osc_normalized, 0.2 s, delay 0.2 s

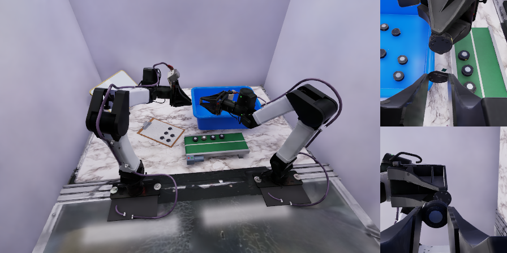R 297 -11 227, 58 81 4, -4 8 -100, 28. L 296 61 235, -2 -99 -10, -100 2 4, 22. Camera -386 112 710, 73 -6 -68, -8 -100 0

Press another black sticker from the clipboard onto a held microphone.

[0.001, -0.004, 0.000, 0.000, 0.000, 0.000, 0.67, 0.004, 0.001, 0.000, 0.000, 0.000, 0.000, 0.73]
